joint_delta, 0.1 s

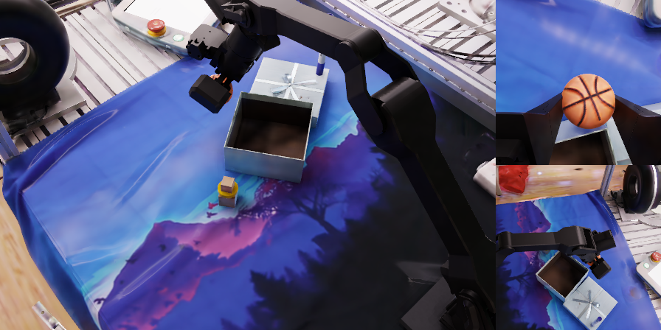R joints -1 144 132 -55 -9 -22, 577 16 84, 38 15 -91, 39 -92 1, 50. Camera 46 397 711, 45 -40 -80, -64 -76 1

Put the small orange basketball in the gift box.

R500483496500499500498
